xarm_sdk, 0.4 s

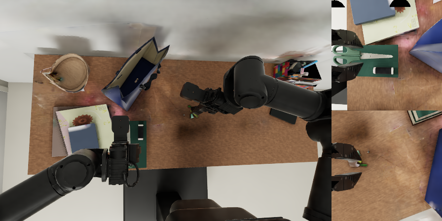R 386 -48 73, 2 6 -100, 94 -35 0, 30. L 209 234 113, -5 0 -100, 0 -100 0, 38. Camera 301 204 848, 7 -16 -99, -1 -99 16
right.set_servo_cartesian([386.3, -48.1, 72.8, 180.0, -3.4, 69.6])
right.set_gripper_position(233)
left.set_servo_cartesian([209.0, 233.5, 113.5, 179.8, 2.7, -0.1])
left.set_gripper_position(296)

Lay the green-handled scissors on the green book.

right.set_servo_cartesian([385.9, -39.4, 72.6, 179.7, -3.1, 70.0])
right.set_gripper_position(237)
left.set_servo_cartesian([208.9, 233.6, 113.4, 179.8, 2.7, -0.1])
left.set_gripper_position(0)
